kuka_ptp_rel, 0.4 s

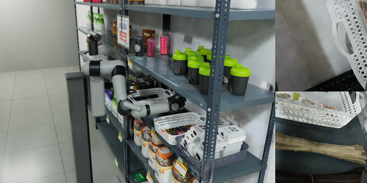R joints 2 45 13 -100 26 -16 -88, 464 -224 174, 16 94 -30, 95 -6 30, 64. L joints -19 71 -93 -141 -90 66 -5, 327 107 159, 95 -20 -24, -15 39 -91, 65. Camera -354 -1634 815, 35 87 -34, 93 -37 0

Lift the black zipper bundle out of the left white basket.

R: GRIP(65.0)
L: PTP_REL {A1 12.33, A2 -17.28, A3 22.37, A4 -0.15, A5 17.56, A6 2.41, A7 2.63}
L: GRIP(65.7)
